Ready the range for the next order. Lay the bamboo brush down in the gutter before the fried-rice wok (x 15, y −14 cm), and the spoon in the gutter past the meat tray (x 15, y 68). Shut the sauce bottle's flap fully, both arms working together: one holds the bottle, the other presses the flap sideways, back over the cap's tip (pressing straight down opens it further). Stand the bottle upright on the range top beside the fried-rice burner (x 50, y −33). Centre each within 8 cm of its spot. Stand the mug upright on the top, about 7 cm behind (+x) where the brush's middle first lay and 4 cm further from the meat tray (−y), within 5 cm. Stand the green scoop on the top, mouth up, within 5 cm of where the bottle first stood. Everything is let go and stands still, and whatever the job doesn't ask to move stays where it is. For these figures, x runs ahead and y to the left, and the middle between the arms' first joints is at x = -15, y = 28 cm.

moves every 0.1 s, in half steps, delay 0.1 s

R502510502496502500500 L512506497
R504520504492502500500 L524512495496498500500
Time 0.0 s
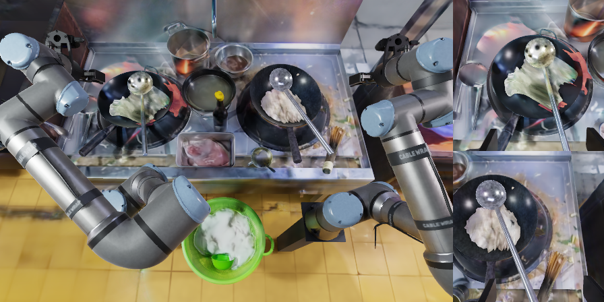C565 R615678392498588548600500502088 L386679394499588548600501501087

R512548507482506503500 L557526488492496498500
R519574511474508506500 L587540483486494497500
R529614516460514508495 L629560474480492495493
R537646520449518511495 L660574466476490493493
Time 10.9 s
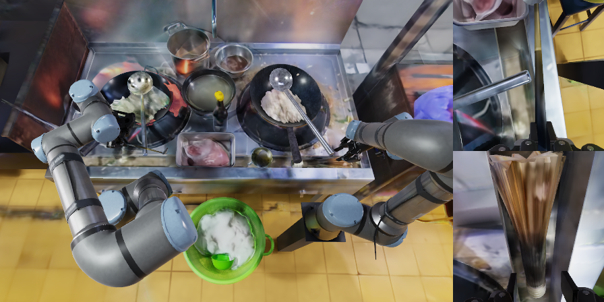C565 R630777375448585494495490401049 L394742366508600496476498403012

R494296508517502477500 L409682512502526492490
R448322507520502473500 L447682521500504494490
R412348505522502471500 L472678530500486498490
R364394502526502466500 L487666543500470500490
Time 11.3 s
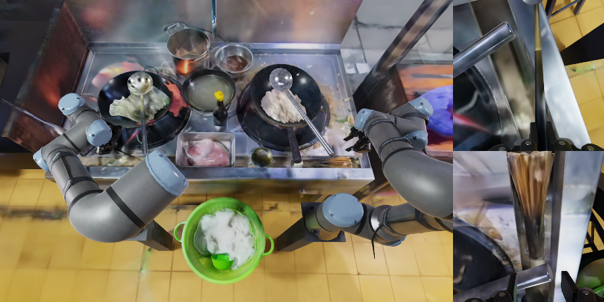C565 R628754376457590501494498400049 L383763369511599496467500406012

R328432499528502464500 L495654552500458502490
R302458498530502464500 L501644544500464502490
R286474499530502464500 L504636534500472502490
R278482500532502464500 L505622520500482500490
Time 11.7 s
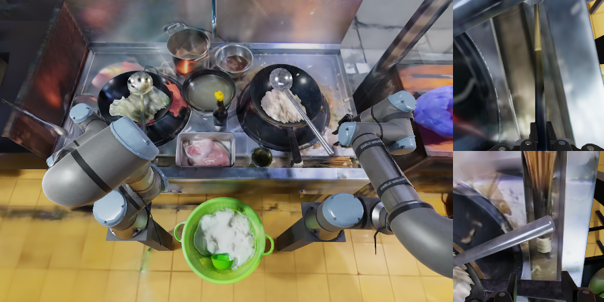C565 R607746376472595510494509401049 L382782375510599498481500402012

R274486500532502464500 L504610508500490500490
R272488500532502464500 L504598502
R270490500534502464500 L504588500
R273510494530502466495 L502576498
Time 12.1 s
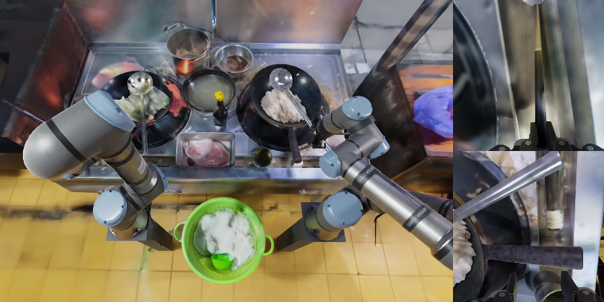C565 R580745377488597522496522402049 L382795376510599498485500401012

R275528490528502470495 L502564498
R299552486523500479495 L502546498500500500514
R325572483517500485490 L502532498500500500511
R367572482511500491500 L502518498500500500511
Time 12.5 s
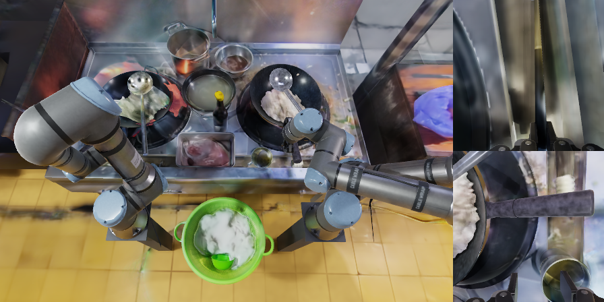C565 R555750376499595532499532405044 L382802376510599498486500401012

R405566486506500496500 L502510498500500500511
R441546490 L502506498500500500505
R468530494502500498504 L502504498
R484516497502500498505
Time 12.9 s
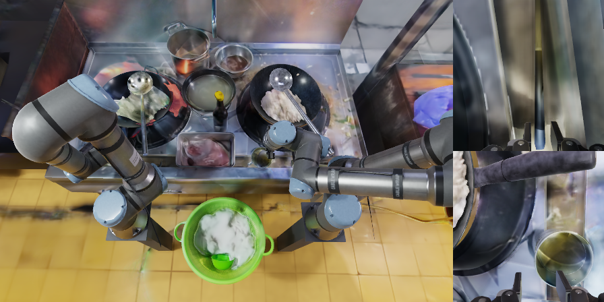C565 R544757374501594534499534406039 L382803376510599499486500401023

R492508498500500500505
R498502498500500500505
hold
hold
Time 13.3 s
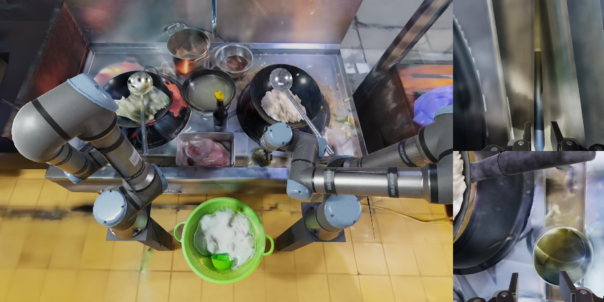C565 R543758374502594535500535406045 L383803376510599499486500401023

hold
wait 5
R498510504 L498486500
R498520508 L496474500
R497544518 L494444500
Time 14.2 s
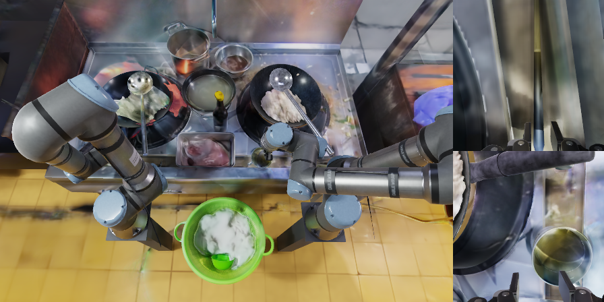C565 R543758374502594534500534406045 L383802376510599498486500401023

R498564526502500500500 L490418503
R498580532 L490382501
R496592538 L488354501
R498596540504500500500 L490324501
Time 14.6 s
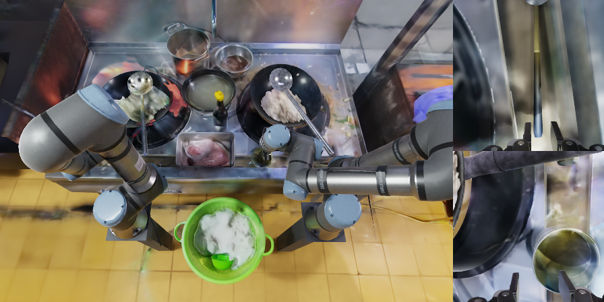C565 R542766377502594535500535406045 L382792376510599499486500401023

R498598540 L492302498
R498584534 L492286496
R500568528 L494278496
R499546520502500502460 L496290494
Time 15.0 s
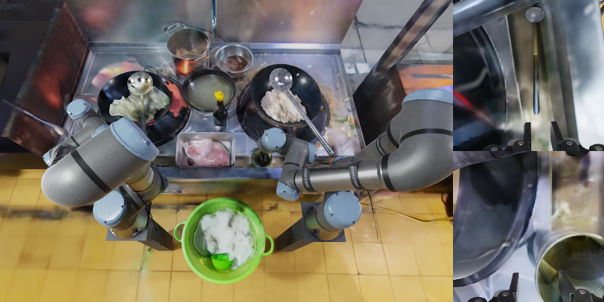C565 R542777381502593536500536407045 L380768376510599499486500401023

R501530514502500502460 L498306494
R500516508502500502460 L498346494
R500508506 L498382496
R500504504500500500463 L498424496
